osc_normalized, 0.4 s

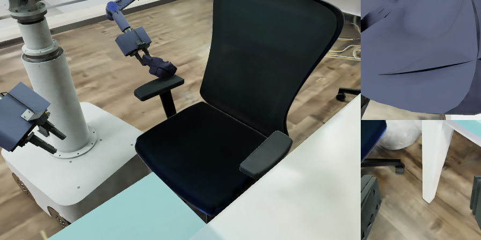R 374 -299 875, 63 34 -70, 48 -88 1, 41. L 71 344 723, 71 -4 -71, -7 -100 -1, 42. Camera 906 -510 1353, -46 62 -64, 80 60 0

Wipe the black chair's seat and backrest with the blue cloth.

[0.000, 0.000, 0.000, 0.000, 0.000, 0.000, 0.00, 0.000, 0.004, -0.038, 0.000, 0.000, 0.000, 0.27]
